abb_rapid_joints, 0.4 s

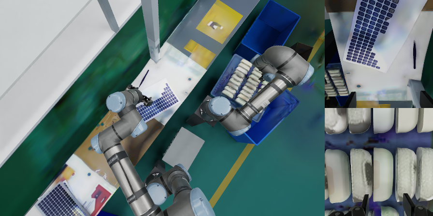R joints -188 -157 -91 -22 90 257, -223 -913 -307, 0 0 -100, 7 -100 0, 52. L joints -109 -86 -105 -71 66 249, 378 -85 284, -1 -42 -91, 100 -1 -1, 88. Camera 159 39 1256, 9 -12 -99, -80 -60 0
T_ROB_R: MoveAbsJ [-188.2,-157.1,-91.2,-21.8,89.7,257.2], vmax, fine, tool0;
T_ROB_R: g_MoveTo 52.1;
T_ROB_L: MoveAbsJ [-109.1,-85.6,-105.3,-70.9,66.1,249.1], vmax, fine, tool0;
T_ROB_L: g_MoveTo 87.6;

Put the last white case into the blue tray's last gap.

T_ROB_R: MoveAbsJ [-188.2,-141.8,-97.1,-31.2,89.7,257.2], vmax, fine, tool0;
T_ROB_R: g_MoveTo 87.6;
